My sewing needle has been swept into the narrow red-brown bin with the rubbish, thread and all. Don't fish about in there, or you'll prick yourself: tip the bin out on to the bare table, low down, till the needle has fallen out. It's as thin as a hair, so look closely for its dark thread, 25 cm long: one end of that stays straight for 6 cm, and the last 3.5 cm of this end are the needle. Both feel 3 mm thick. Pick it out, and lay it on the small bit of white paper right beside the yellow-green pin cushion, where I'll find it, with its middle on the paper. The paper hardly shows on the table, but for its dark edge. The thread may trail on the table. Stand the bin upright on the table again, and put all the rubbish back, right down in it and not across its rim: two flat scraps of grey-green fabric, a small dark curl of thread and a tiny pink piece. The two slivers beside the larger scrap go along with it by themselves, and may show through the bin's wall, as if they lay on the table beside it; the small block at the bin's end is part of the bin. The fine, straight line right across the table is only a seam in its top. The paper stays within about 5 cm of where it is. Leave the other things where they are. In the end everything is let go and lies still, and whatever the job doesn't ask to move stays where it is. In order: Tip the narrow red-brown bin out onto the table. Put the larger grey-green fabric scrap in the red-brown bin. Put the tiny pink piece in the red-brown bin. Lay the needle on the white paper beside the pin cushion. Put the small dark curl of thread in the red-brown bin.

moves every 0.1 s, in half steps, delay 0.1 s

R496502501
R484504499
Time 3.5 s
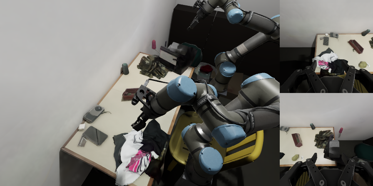C550 R594654548455586523544499590088 L495654346454586521542500591087

R467510498501498502500
R446516496502496503500
R429522492503492505500
R413528489503492505500
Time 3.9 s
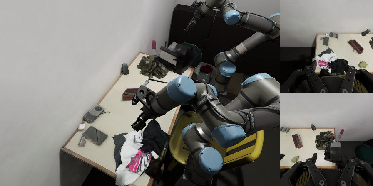C550 R585656547453585523543499591088 L495654346454586521542500591087

R402536484505490507500
R389544479505490507500
R383552471504490509500
R376560464504488509500
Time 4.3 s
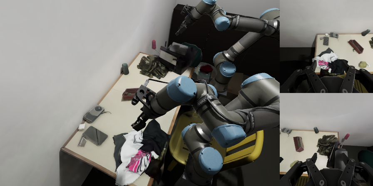C550 R566664543448582522537498593088 L495654346454586521542500591087

R376568456504488509500
R375574448504486509500
R377582441504486509500
R382588430503486512500
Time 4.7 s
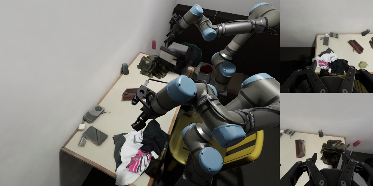C550 R546675536442579520530498595088 L495654346454586521542500591087

R390594425503486512500
R399598416503486512500
R409602412503486512500
R420604407503484512500
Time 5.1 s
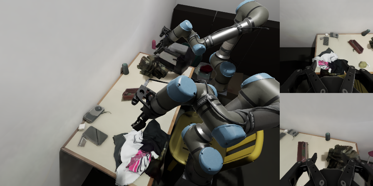C550 R524694520433573516521498598088 L495654346454586521542500591087

R436604406502484513500
R447604405502484513500
R462602405502486513500
R473600407502486513500
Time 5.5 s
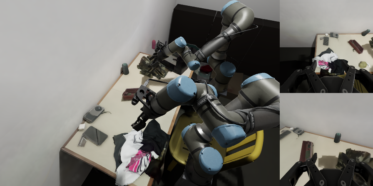C550 R514713503426567510512498599088 L495654346454586521542500591087

R487594410501486512500
R496590416501486512500
R506582421501486512500
R513578426501488512500
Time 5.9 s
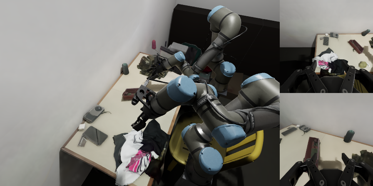C550 R512727489421561504504498600088 L495654346454586521542500591087

R520568433498488511500
R524562440500490510500
R527554448498490508500
R529548454498490508500
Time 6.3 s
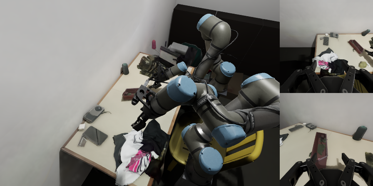C550 R517740476417555498496499600088 L495654346454586521542500591087

R526540460497492507500
R526534468499492506500
R522526473499494506500
R520520479499494506500
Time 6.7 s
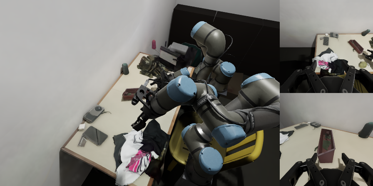C550 R521747470415552493491500600088 L495654346454586521543500591087

R515516483
R509510492
R505504497
hold
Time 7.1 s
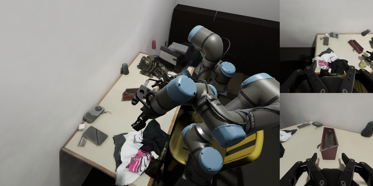C550 R523749468414550491490500599088 L495654346454586521543500591087

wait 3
R475512495
R434534492
R418546493
R447532497
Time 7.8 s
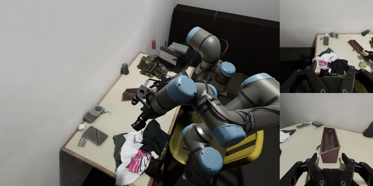C550 R514753467414550491490500599088 L495654346454586521543500591087

R484512501
hold
hold
hold
R500502500500500500460
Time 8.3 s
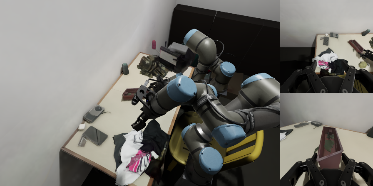C550 R512754467414550491490500599088 L495654346454586521543500591087

R500500500500500500460
R500500500500500500460
R500500500500500500460
R500500500500500500460
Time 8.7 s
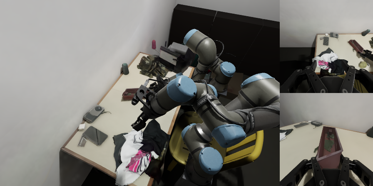C550 R512755467414550491490500599068 L495654346454586521543500591087

R500500500500500500460
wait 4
R500488500
R500476500
R500476500
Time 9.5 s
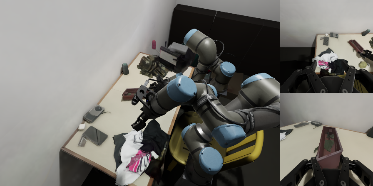C550 R512753467414550491490500599068 L495654346454586521543500591087

R500476500
R500474500
R500476500
R500488500
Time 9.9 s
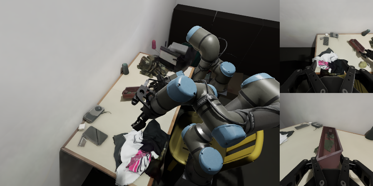C550 R512748467414550491490500599068 L495654346454586521543500591087

hold
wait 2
R499500503500504500490
R500500507501514494490
R499500513500528490490
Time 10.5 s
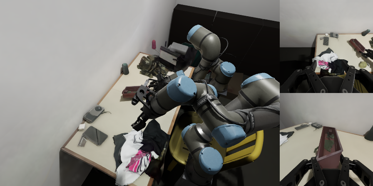C550 R512749468414551494493500600068 L495654346454586521543500591087

R501492519502540489490
R504482524506546491490
R511466527509548496490
R516452523511544502490
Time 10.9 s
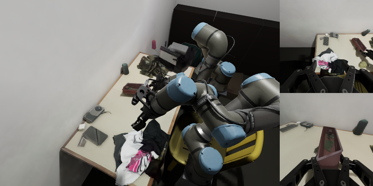C550 R513747471418556515516497599068 L495654346454586521543500591087

R515446519513540508490
R513448513511530509490
R507462507507518507490
R504480502502508503490
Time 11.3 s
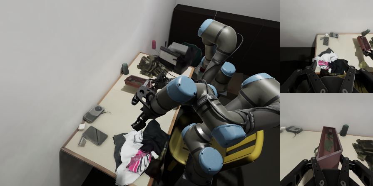C550 R516737475423550538540491591068 L495654346454586521543500591087

R502496499
hold
hold
hold
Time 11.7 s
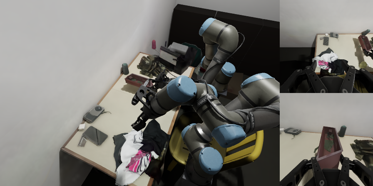C550 R516736475423550539541491591068 L495654346454586521542500591087

hold
R501502502503500501490
R503508508511498495490
R506516515525498488490
R511522524539498478490
R516524530551498475490
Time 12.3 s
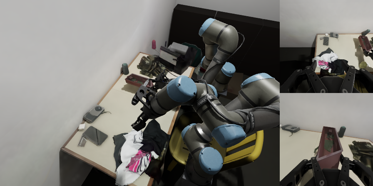C550 R517738477426549545539477589068 L495654346454586521542500591087

R518522534559494469490
R519518535567492467490
R518512534572490463490
R517506532575490461490
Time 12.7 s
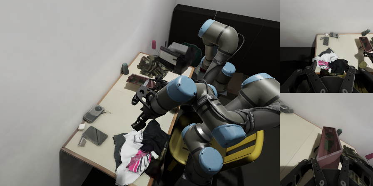C550 R520742484433542561527437573068 L495654346454586521542500591087

R514498527578488459490
R511492519578486459490
R507488510577484460490
R502488503571484462490
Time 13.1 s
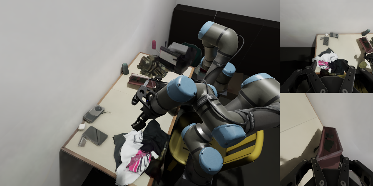C550 R523740488436526573501406534068 L495654346454586521542500591087

R498486497563484464490
R497488492556484469490
R496490491548486475490
R496494491537490480490
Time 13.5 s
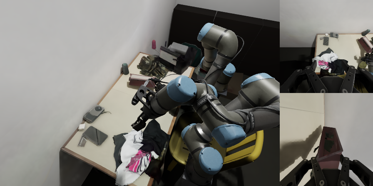C550 R522738487433512573480402497068 L495654346454586521542500591087

R498498494523494487490
R499500496508498494490
hold
hold
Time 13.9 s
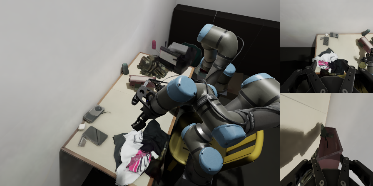C550 R522737486432509572475404487068 L495654346454586521542500591087

hold
hold
hold
hold
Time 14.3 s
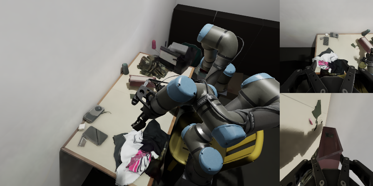C550 R522738486432509572475404487068 L495654346454586521542500591087

hold
hold
hold
hold
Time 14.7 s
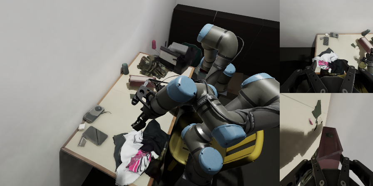C550 R522738486432509572475404487068 L495654346454586521542500591087

hold
hold
hold
hold
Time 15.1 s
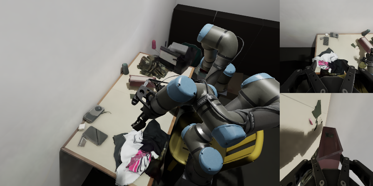C550 R522738486432509572475404487068 L495654346454586521542500591087

hold
hold
hold
hold
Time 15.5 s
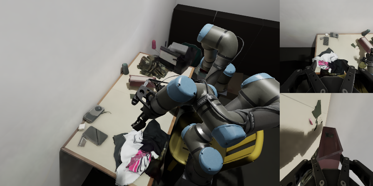C550 R522738486432509572475404487068 L495654346454586521543500591087

hold
hold
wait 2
R495502496497500502490
R486506483483504511490
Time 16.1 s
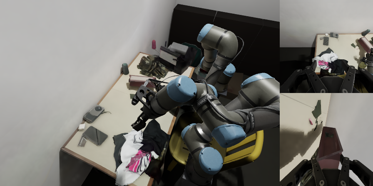C550 R522738486432509572475404488068 L495654346454586521543500591087

R474514465465506524490
R461520442444510536490
R449528421431512545490
R438532402418516551490
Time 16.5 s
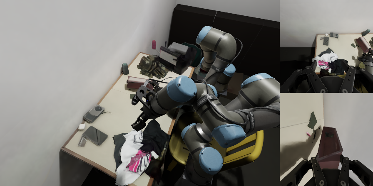C550 R515741477433517572494402518068 L495654346454586521543500591087

R431534388411518554490
R425534377405520555490
R423530366404520554490
R425526362404520551490
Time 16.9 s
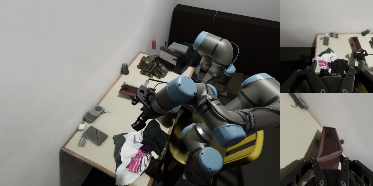C550 R502747455432535565529432567068 L495654346454586521543500591087

R431518363410518545490
R438512373418516539490
R447506391431512530490
R460502416448508523490
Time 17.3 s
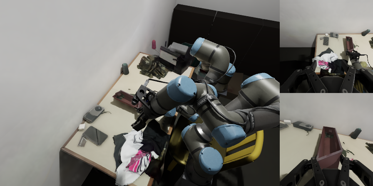C550 R490750432428548550549485586068 L495654346454586521543500591087

R477500448467506513490
R490500475486504507490
R498500494
hold
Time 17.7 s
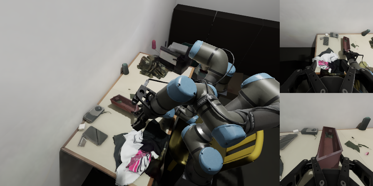C550 R487750425426550545552500586068 L495654346454586521543500591087

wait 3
R500510500
R500520500
R500526500
R500520500
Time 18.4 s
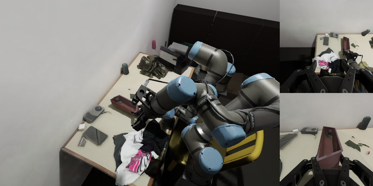C550 R487752425426550545552500586068 L495654346454586521543500591087

R500514500
R500510500
R500506500500500500520
R500502500500500500520
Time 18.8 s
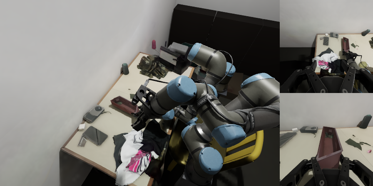C550 R487754425426550545552500586068 L495654346454586521543500591087

R500500500500500500520
R499500498500500500512
hold
hold
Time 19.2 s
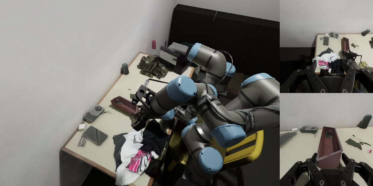C550 R487754425426550545552500586088 L495654346454586521543500591087

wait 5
R509494496
R518486490
R521480488
R515474490
R511470495
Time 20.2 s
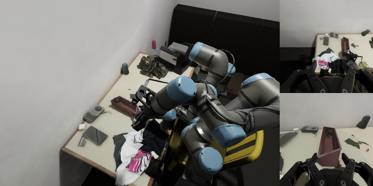C550 R490752423426550545552500586088 L495654346454586521543500591087

R511466495
R511464495
R508472494
R503472498
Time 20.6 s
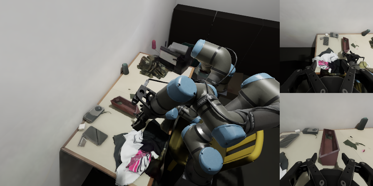C550 R492747422426550545552500586088 L495654346454586521543500591087

R500470500
R500462500
R500462500
R500474500
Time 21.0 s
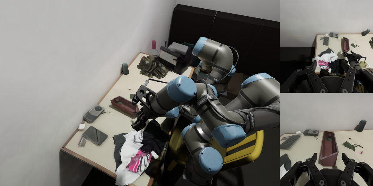C550 R492742422426550545552500586088 L495654346454586521543500591087

R500486500
R500494500
R500496500
hold
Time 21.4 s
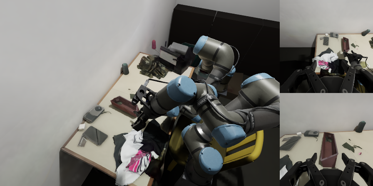C550 R492740422426550545552500586088 L495654346454586521543500591087

hold
hold
R493502515494504495500
R481508550480514485500
R469512596461530471500
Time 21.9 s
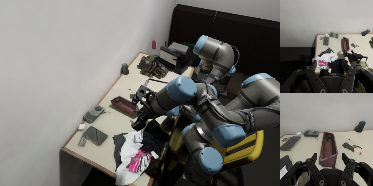C550 R492740423427552545553501585088 L495654346454586521543500591087

R473508630446544464500
R489498640442552462500
R505488625449550467500
R510486585465538478500
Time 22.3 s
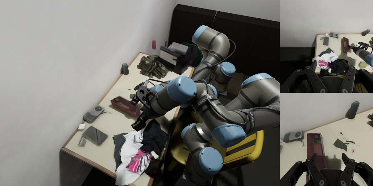C550 R489741448457582539578511562088 L495654346454586521543500591087

R507490539483518490500
R502496511496506498500
hold
hold
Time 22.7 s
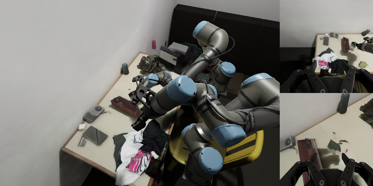C550 R490740453464586536583512554088 L495654346454586521543500591087

hold
hold
R498510504498502497500
R497530514488510489500
R496556529475522481500
